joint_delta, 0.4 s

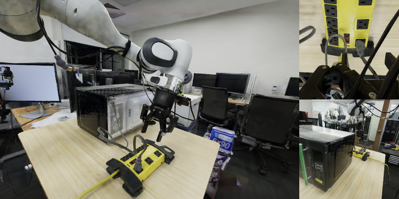R joints 2 51 -43 -77 25 95 140, 547 -313 153, -34 10 -93, -5 -99 -9, 66. Camera 224 -530 380, 79 57 -24, 59 -80 5

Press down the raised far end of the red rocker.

R505493499491498505500501
